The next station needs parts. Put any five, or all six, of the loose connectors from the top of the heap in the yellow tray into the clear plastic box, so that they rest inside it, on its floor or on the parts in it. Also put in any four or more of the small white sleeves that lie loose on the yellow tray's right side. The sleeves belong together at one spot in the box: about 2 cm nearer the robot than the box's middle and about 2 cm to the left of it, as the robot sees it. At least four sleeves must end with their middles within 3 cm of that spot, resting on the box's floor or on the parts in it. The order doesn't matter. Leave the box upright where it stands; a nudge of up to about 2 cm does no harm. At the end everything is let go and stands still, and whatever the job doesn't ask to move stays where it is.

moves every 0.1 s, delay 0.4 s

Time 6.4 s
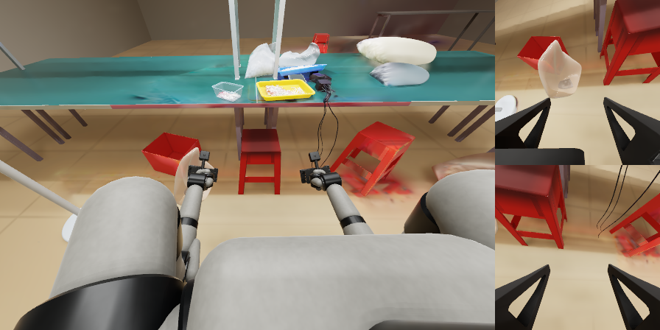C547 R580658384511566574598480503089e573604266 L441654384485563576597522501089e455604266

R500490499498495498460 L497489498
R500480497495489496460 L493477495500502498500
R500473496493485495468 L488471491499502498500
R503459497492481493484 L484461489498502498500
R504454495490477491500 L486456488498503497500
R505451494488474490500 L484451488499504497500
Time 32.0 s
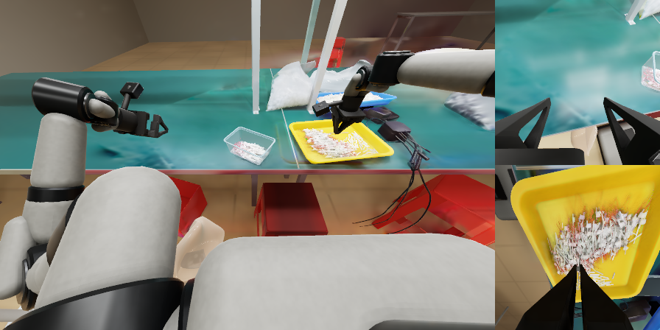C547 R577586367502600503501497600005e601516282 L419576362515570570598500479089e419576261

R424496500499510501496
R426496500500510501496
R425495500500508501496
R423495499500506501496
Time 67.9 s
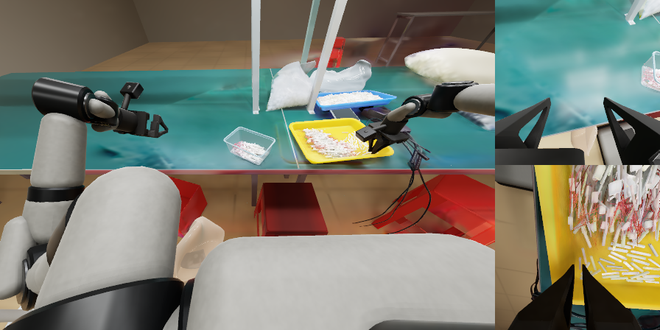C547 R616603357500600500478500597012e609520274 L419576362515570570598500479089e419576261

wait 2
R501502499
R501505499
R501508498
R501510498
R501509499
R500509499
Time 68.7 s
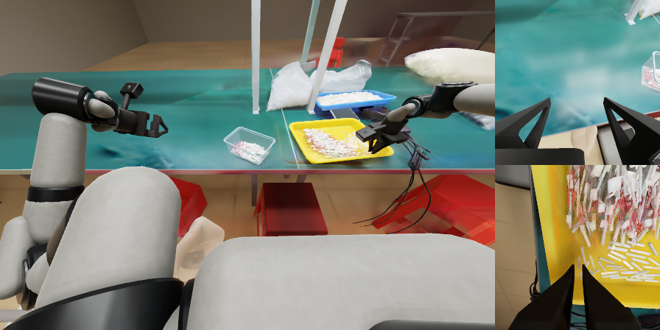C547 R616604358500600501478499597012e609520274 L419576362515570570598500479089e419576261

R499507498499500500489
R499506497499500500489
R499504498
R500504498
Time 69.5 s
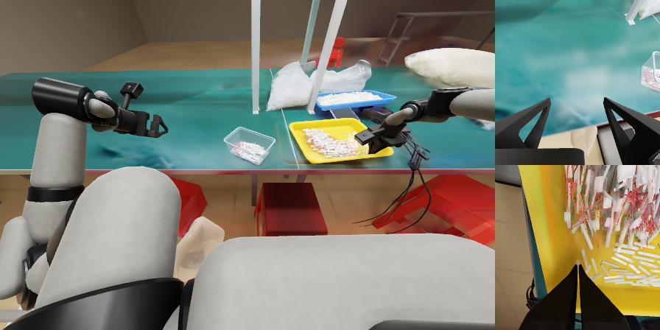C547 R617607358501600501478499598002e609521274 L419576362515570570598500479089e419576261

R500504498
R500504498
R500502498499501500514
R500499498499501500510
R499490498499500500508
R499481497
R495468503499497500500
R490459511500495501500
R486467515500494502500
R486479515500494501500
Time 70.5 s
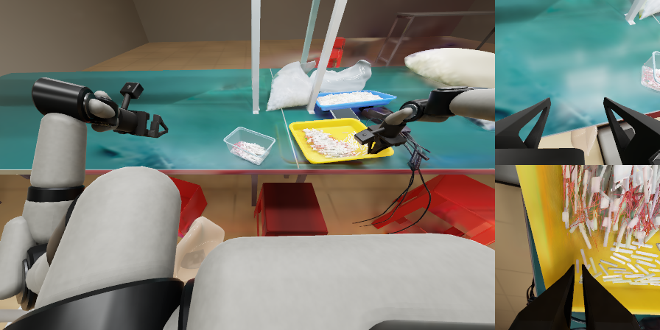C547 R617606358501600501478499598011e609520274 L419576362515570570598500479089e419576261

R491493506499496501500
R495498501
hold
R500499498
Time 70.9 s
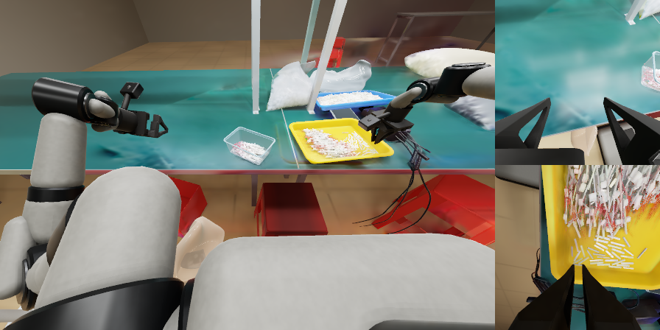C547 R614593362501600502473499596011e608517274 L419576362515570570598500479089e419576261

R500499498
R499499498
hold
hold
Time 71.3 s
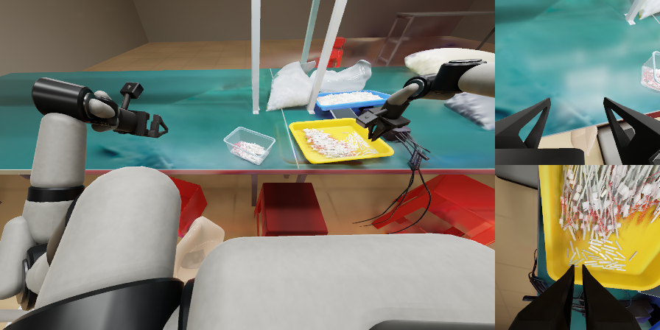C547 R613592363501600501471499596011e607517276 L419576362515570570598500479089e419576261

hold
R505505493500502500500
R511512486500504500500
R512521485500507500500
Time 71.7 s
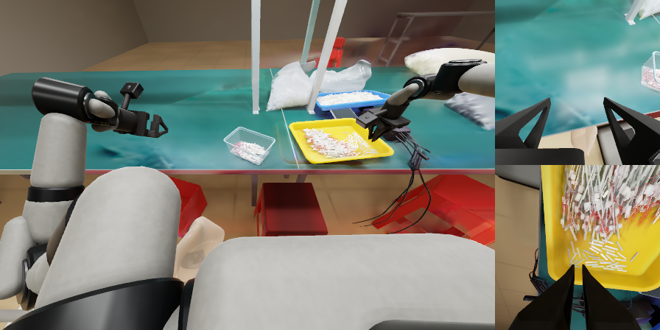C547 R613592362501600501470500595011e607517275 L419576362515570570598500479089e419576261

R510528488500508501500
R503523494500504501500
R499517498
R499507501
R499502502
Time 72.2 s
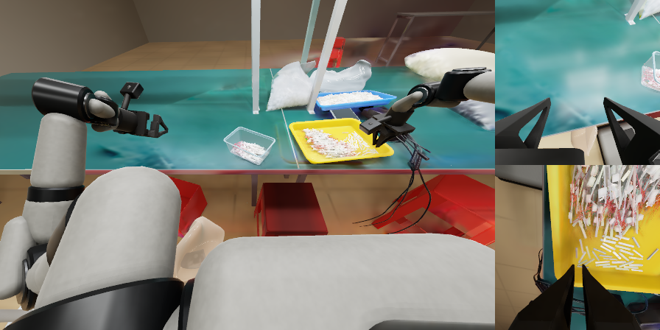C547 R617598358502600500476500597011e609517273 L419576362515570570598500479089e419576261

hold
hold
hold
hold
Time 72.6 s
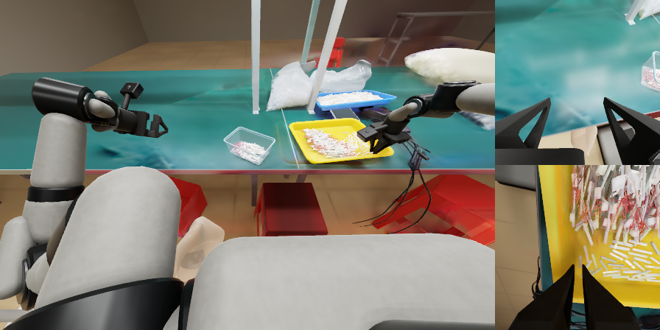C547 R617603357500600499477501597011e609519273 L419576362515570570598500479089e419576261

hold
hold
hold
R499502500
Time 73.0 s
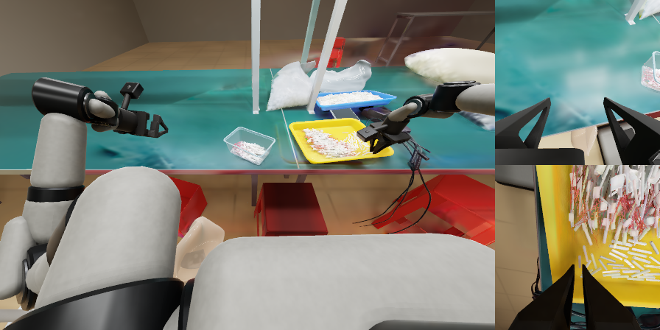C547 R617603357500600500478500598011e609519273 L419576362515570570598500479089e419576261

R498505499
R498508499
R499510499
R500509500
R500508499
R501506498500500499489
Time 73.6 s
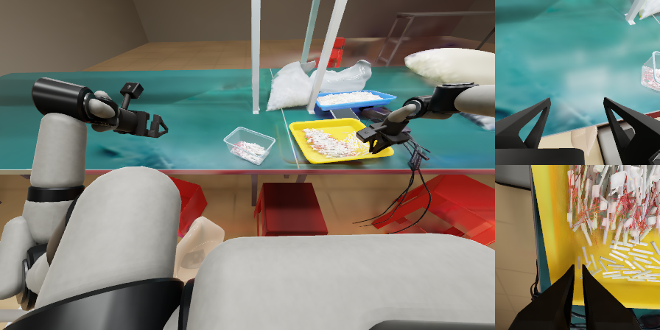C547 R617604357500600501479499598011e609520274 L419576362515570570598500479089e419576261

R501505497499500499489
R502504498
R501504498
R500504498
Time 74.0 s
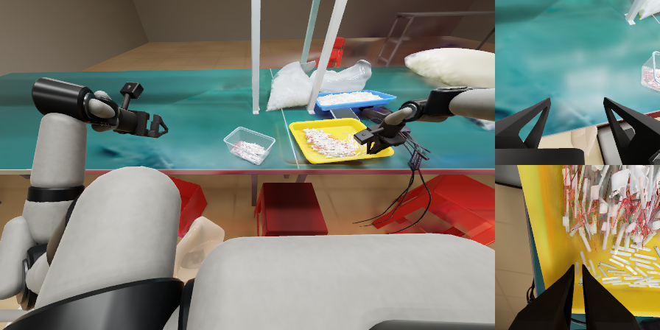C547 R616607358500600501478499598007e609521274 L419576362515570570598500479089e419576261

R500504498
R500504498
R500504498
R500504498
R500504498
R500495498
R500486498
R499463498
R497443500
R482445502501502500499
R466456504501503501499
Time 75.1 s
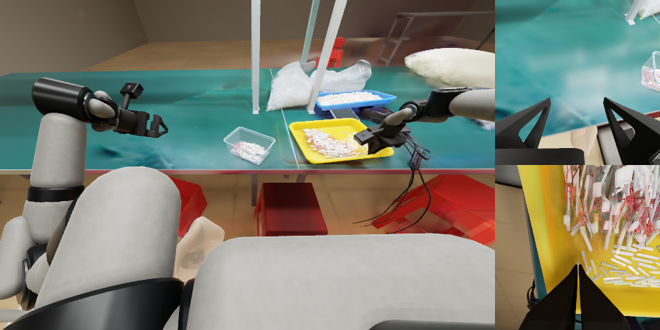C547 R616606357501600501478499598002e609520274 L419576362515570570598500479089e419576261

R443477503500504501499
R434492502499506500499
R427499502499507501499
R427497505500508501499
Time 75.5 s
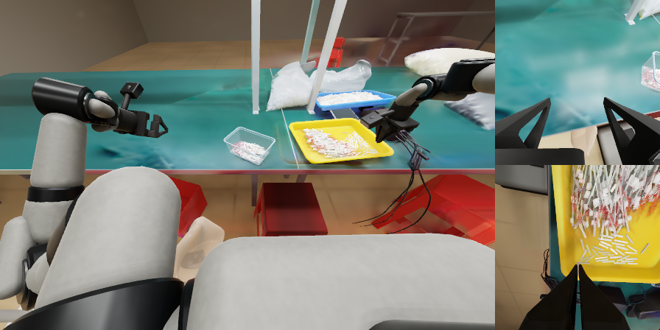C547 R612589357501600501481499598002e608513270 L419576362515570570598500479089e419576261

R429495506501510501499e486503523
R427497505501510501499e482506528
R426499503500510501499
R426500503499510501499
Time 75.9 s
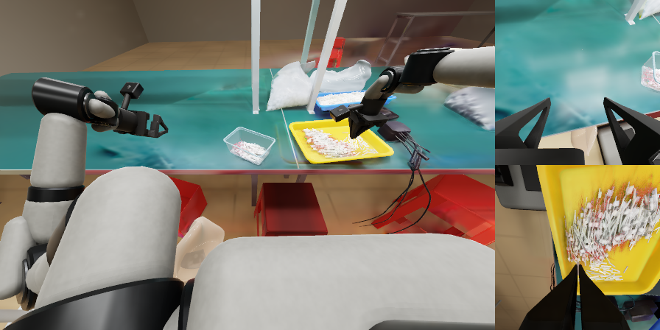C547 R587586358501600500492500600002e604510273 L419576362515570570598500479089e419576261

R425499504499508501499
R425496506501508501499
R426498504500507501499
R425499503500506502499
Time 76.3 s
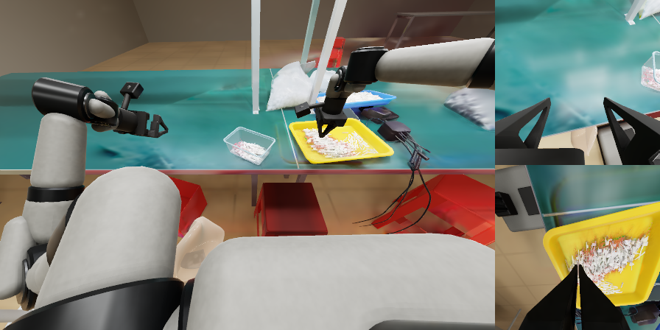C547 R560586360502600500510499600002e596512284 L419576362515570570598500479089e419576261

R425500502499503502499
R426500501
R433509501
R440518500
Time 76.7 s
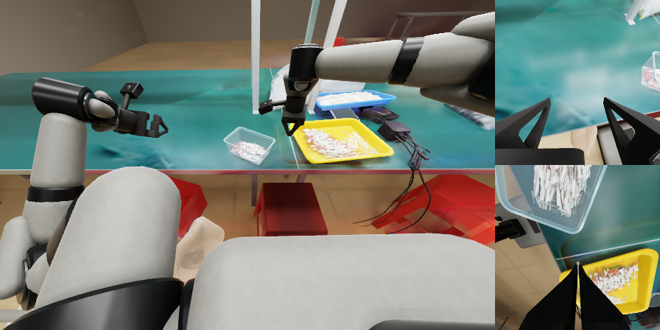C547 R532585362502600502522498597002e579515297 L419576362515570570598500479089e419576261

R462531499
R480536499
R494529500
R500520500
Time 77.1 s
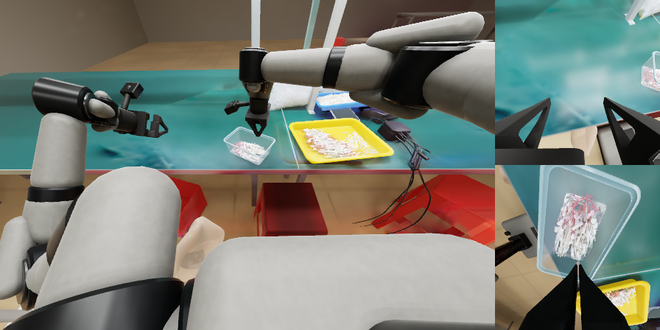C547 R505588364501600501524499597002e559520304 L419576362515570570598500479089e419576261

R500508502
R499501502e497497500
R499499501
R499498500
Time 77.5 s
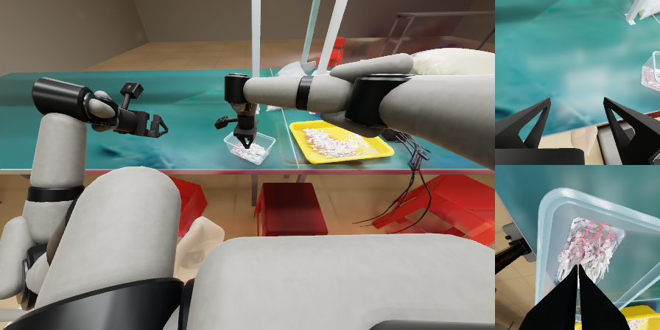C547 R498600363501600500524500597002e551529307 L419576362515570570598500479089e419576261

R498498500
R498499500
R498499499
hold
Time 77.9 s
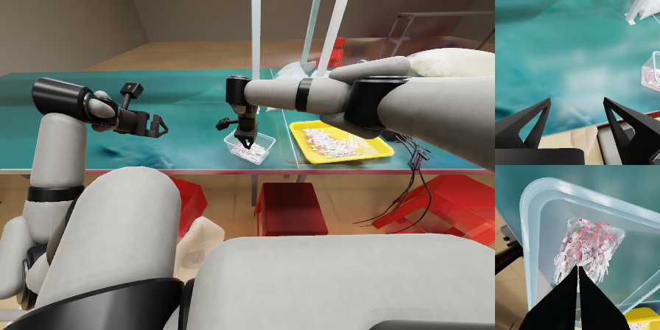C547 R498602364501600501525499597002e551529307 L419576362515570570598500479089e419576261

hold
R500498500500501500514
R500498500500501500510
R501488500500500500508
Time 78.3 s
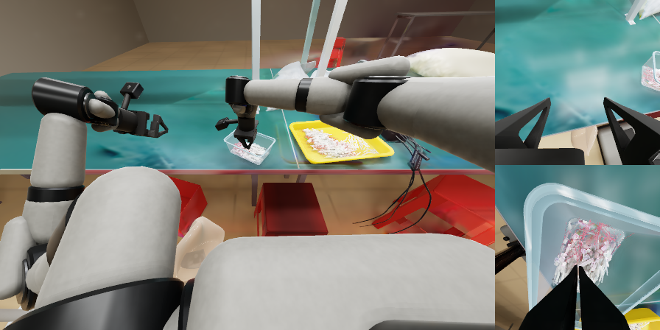C547 R498602363500600501524499597002e551529307 L419576362515570570598500479089e419576261

R501479500
R514465500
R526459498
R551470499
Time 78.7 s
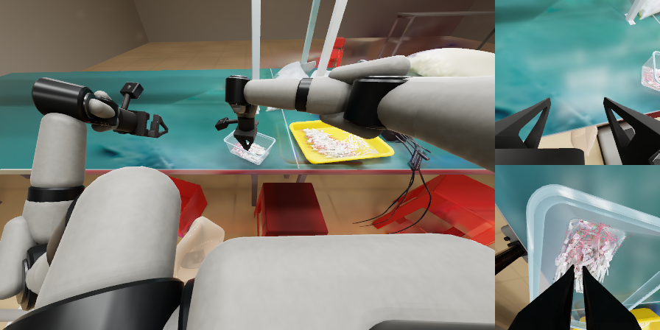C547 R498601363500600500524499597012e551528307 L419576362515570570598500479089e419576261

R569487498e554478485
R580500497499500499500e559483479
R581498500501498499500
R577495499501493499500
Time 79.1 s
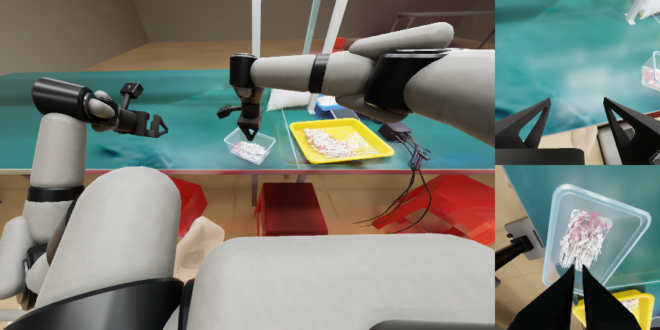C547 R503588363500600501523499597012e558520304 L419576362515570570598500479089e419576261

R576497497500489499500
R578498497500485499500
R579497497501483499500
R579498495500482499500
